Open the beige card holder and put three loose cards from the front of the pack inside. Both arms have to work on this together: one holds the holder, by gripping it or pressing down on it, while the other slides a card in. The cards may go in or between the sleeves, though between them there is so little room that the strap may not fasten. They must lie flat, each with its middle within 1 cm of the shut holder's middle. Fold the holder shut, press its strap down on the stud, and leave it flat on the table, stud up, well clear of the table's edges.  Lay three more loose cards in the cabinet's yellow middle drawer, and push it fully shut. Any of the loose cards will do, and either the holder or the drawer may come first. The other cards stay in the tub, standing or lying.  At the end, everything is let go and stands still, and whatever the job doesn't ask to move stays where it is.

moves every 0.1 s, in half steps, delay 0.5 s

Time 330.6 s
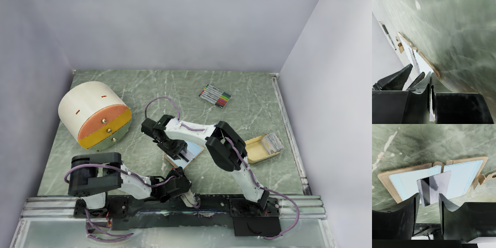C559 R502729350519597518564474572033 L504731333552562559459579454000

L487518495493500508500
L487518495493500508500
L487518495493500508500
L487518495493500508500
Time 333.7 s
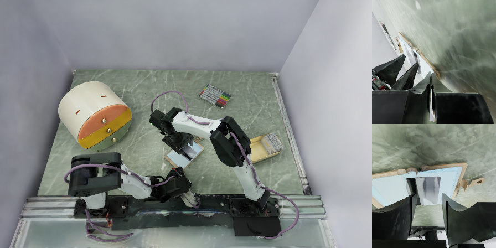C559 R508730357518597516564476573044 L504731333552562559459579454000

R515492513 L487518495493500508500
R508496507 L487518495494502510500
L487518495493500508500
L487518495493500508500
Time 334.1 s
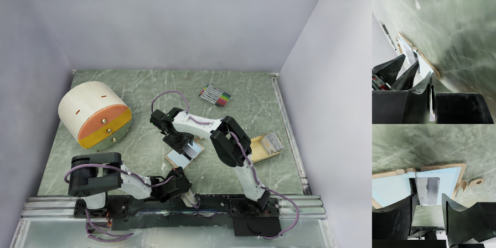C559 R509730358517597516563476574044 L504731333552562559459579454000

L487518495493500508500
L487518495493500508500
R495488497498500500506 L487518495493500508500
R492480491495500503506 L487518495493500508500
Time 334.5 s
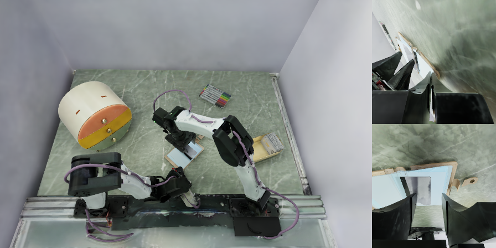C559 R511729360518597518563475573044 L504731333552562559459579454000

R481482479488500511505 L487518495493502508500
R467486470481500518500 L487518495493500508500
R462488465478500521500 L487518495493500508500
R459490464478500521500 L487518495493500508500
R460492466478500521500 L487518495493500508500
R460494468480502521500 L487518495493502508500
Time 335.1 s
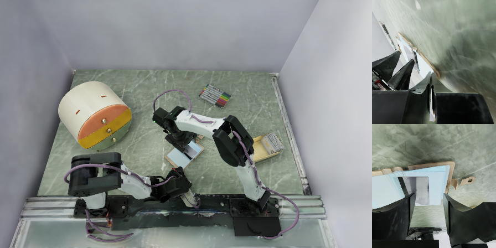C559 R511729360519596519563473573049 L504731333552562559459579454000

R463494471481502518500 L487518495493500508500
R466498475485500516500 L487518495494500510500
R469502478488500513500 L487518495493500508500
R471508480490500512500 L487518495493500508500
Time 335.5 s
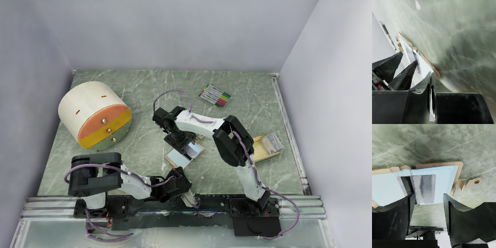C559 R510729358515598514564479574050 L504731333552562559459579454000

R475506481490502510500 L487518495493502508500
R477506480490502510500 L487518495493500508500
R479506480490502508500 L487518495493500508500
R481506479488502509500 L487518495493500508500
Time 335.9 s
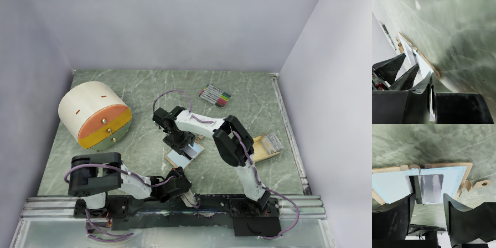C559 R508730356512599510564485575050 L504731333552562559459579454000

R481506479488502509500 L487518495493502508500
R481506479490502508500 L487518495493500508500
R484504481491502506500 L487518495493500508500
R487504486493502506500 L487518495493500508500
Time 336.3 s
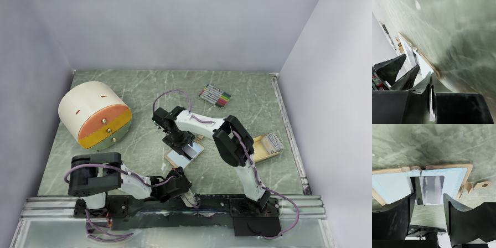C559 R508730356511599510565485575050 L504731333552562559459579454000

R490504490 L487518495493500508500
R494502493 L487518495493500508500
R498502498 L487518495493500508500
L487518495493502508500
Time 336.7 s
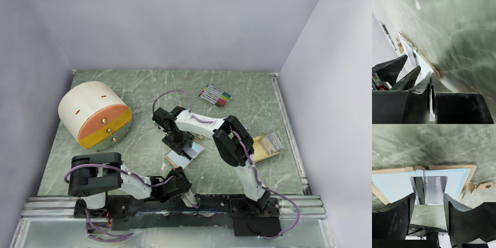C559 R507730355509599508565488575050 L504731333552562559459579454000

L487518495493500508500
L487518495493500508500
R506502509 L487518495494500510500
R511502514502500498500 L487518495493500508500
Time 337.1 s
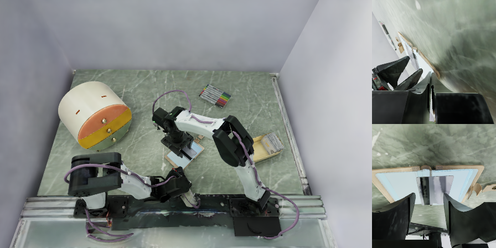C559 R505730353506600505566492575050 L504731333552562559459579454000

R516502519 L487518495493500508500
R522502524 L487518495493500508500
R524502527 L487518495493500508500
R527502531 L487518495493502508500
R522502526 L487518495493500508500
R522502524 L487518495493500508500
R522502524 L487518495493500508500
R522502524 L487518495493500508500
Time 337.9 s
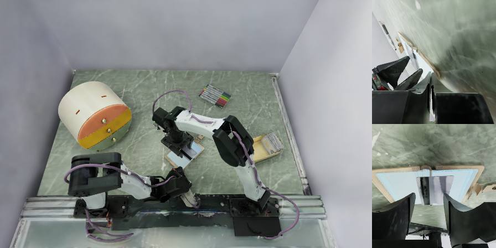C559 R506730354506600505566492574050 L504731333552562559459579454000

R524500527 L487518495493500508500
R526500527 L487518495493502508500
R524500526 L487518495493500508500
R522500524 L487518495494500510500
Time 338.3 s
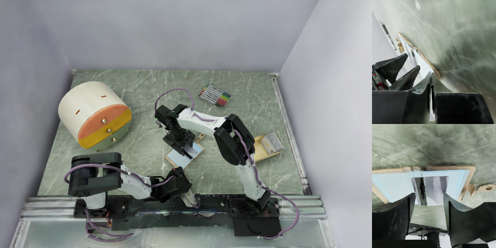C559 R507730356506600505567492574050 L504731333552562559459579454000

R519500521 L487520495494500510500
R518500519 L487518495493502508500
R518500519 L487518495493502508500
R518500519 L487518495493502508500
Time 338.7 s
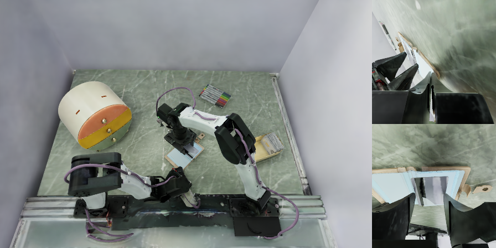C559 R509730357506600504567493574050 L504731333552562559459579454000

R516500517 L487518495494500510500
R513500514 L487518495494500510500
R510500508 L487518495493500508500
R508500507 L487518495493500508500
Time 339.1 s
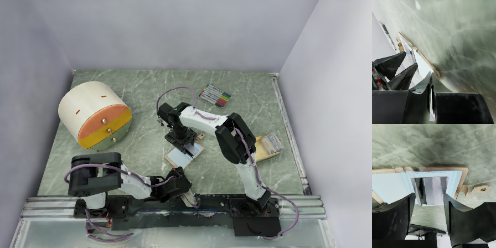C559 R509730358506600504566493575050 L504731333552562559459579454000

R505500505 L487518495493500508500
R505500505 L487518495493500508500
R503500503 L487518495493502508500
L487518495493500508500
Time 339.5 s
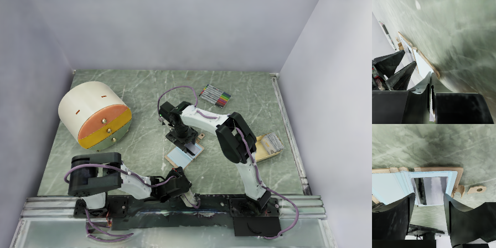C559 R510730359506600504566493575050 L504731333552562559459579454000

L487520495494502510500
L487518495493500508500
L487518495493500508500
L487518495493500508500
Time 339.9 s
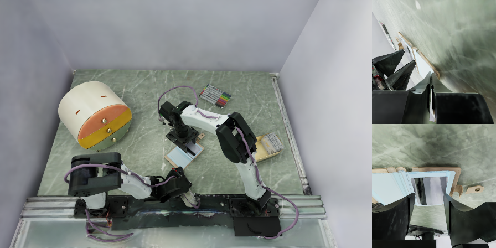C559 R511730360506600505566492575050 L504731333552562559459579454000

R500502498 L487518495493500508500
R497504497 L487518495493500508500
R494504491 L487518495493502508500
R491504488 L487518495494500510500
R488504484 L487518495494500510500
R484504481 L487518495493500508500
R486492481 L487518495493502508500
R486482483 L487518495493500508500
R486472483495500503500 L487518495493500508500
R484462485495500505500 L487518495493500508500
R484464485495500505500 L487518495493502508500
R484472485495500505500 L487518495493500508500
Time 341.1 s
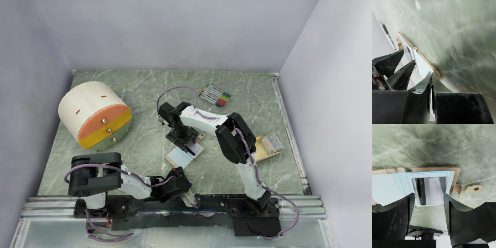C559 R511730360508599507565489575051 L504731333552562559459579454000

R483480479491500508500 L487518495494500510500
R481482478492500510500 L487518495493500508500
R477484476490500512500 L487518495493500508500
R477484478490500512500 L487518495493500508500
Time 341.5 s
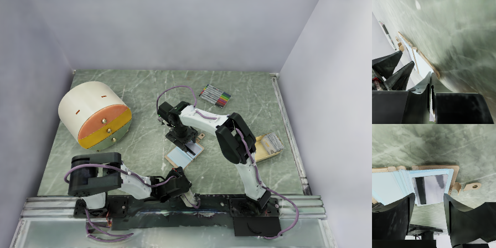C559 R511728360509599508565487575051 L504731333552562559459579454000

R477484478492500512500 L487518495494502510500
R478486482492502512500 L487518495493500508500
R484490485494502510500 L487518495493500508500
R487490488497502507500 L487518495493500508500
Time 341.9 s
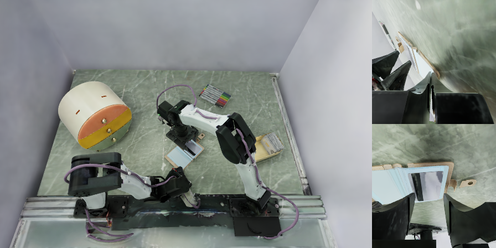C559 R512727361512599509565485575051 L504731333552562559459579454000

R490490494 L487518495494502510500
R495492497 L487518495494500510500
R496494499 L487518495493500508500
L487518495493500508500
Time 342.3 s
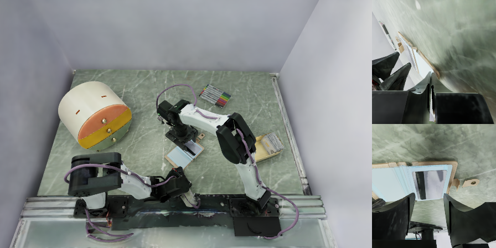C559 R510727360509599506565489575051 L504731333552562559459579454000

L487518495493502508500
L487518495494502510500
L487518495494500510500
L487518495493500508500
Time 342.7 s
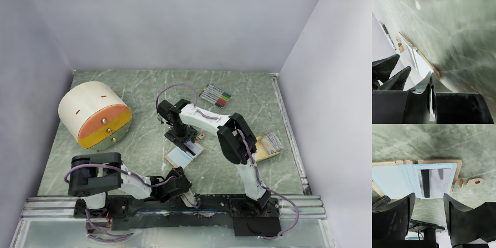C559 R509726358507600505566492575051 L504731333552562559459579454000

L487520495493500508500
L487518495493500508500
L487518495493500508500
L487518495493500508500
L487518495493500508500
R518480517500500498492 L487508495493500508500
R533458530500502498492 L487498495493500508500
R540448534502502498487 L487492495493500508500
R568454528503514493492 L482490492493500508500
R589464516503524487495 L484488491495500505500
R585474504503526487500 L489486494
R595486494501532484500 L497488497
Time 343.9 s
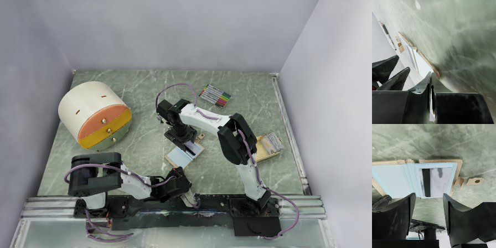C559 R509724359506600506566492575046 L504731333552562559459579454000

R602496488500538480500 L498496500
R590504489498534482500 L500498500
R596500490502536481500 L500506502
R598498491504538481500 L500512500
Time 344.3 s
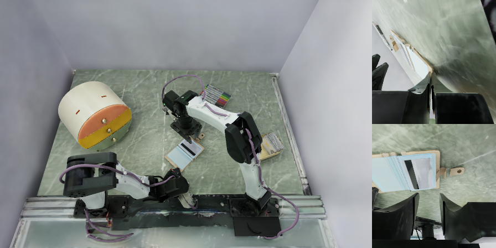C559 R515717364507599509571489570036 L501731331548566557454575452000

R586498490502534483500 L500514500
R592496492502538483500 L500512498
R598498491502540481500 L500512498
R589502487500534482500 L500512498
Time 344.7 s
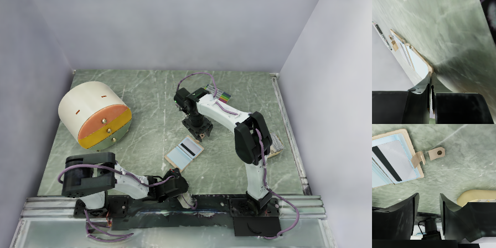C559 R527715364514599509580483557036 L500731331549566557454575452000

R595498486500536480500 L500512498
R597496485502538479500 L500512498
R586500483500534482500 L500512498
R595498484500536480500 L500512498
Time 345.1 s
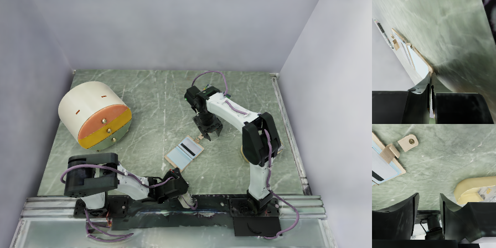C559 R538713365521597509588477543036 L500732332549564559456577453000

R597496483500538480500 L500512498
R586500481498532482500 L500512498
R594498480500536480500 L500512498
R598496479500538480500 L500512498
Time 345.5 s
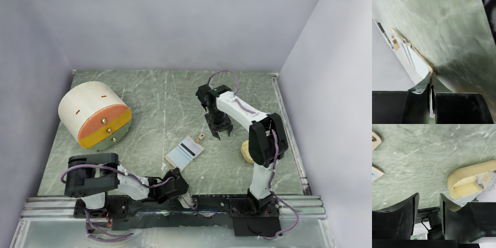C559 R550712365528596508592471526036 L500732332549564559456577453000

R583498478498532480500 L500512498
R593498478498536480500 L500512498
R595498477498538480500 L500512498
R583498476498532482500 L500512498
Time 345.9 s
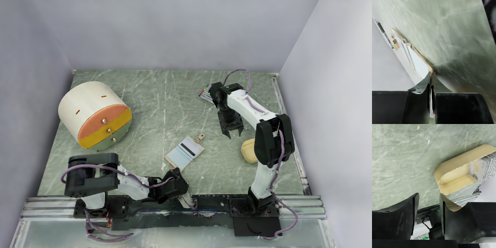C559 R561710365535594505593465509036 L500732332549564559456577453000

R591496476498536480500 L500512498
R595494475497536478500 L500512498
R581496476496532480500 L500512498
R587512477496534480500 L500512498
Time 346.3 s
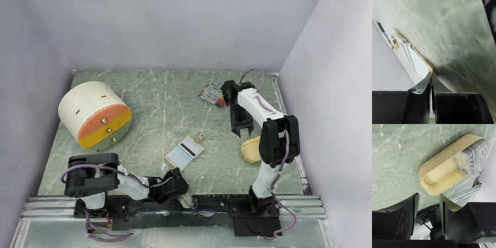C559 R573709365540591501591460492036 L500732332549564559456577453000

R580524481498530482500 L500512498
R568530483497526484500 L500512498
R550548485495518487500 L500512498
R530556489494508491500 L500512498
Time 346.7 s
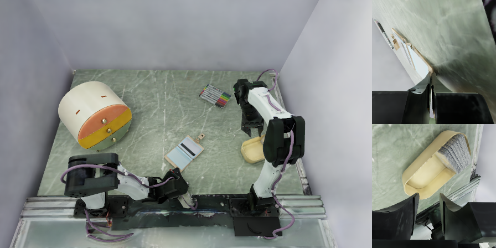C559 R584707365546589496586455475036 L500732332549564559456577453000

R518564490492504493500 L500512498
R517562492490504494500 L500512498
R515554493490502494500 L500512498
R519548492490502494500 L500512498
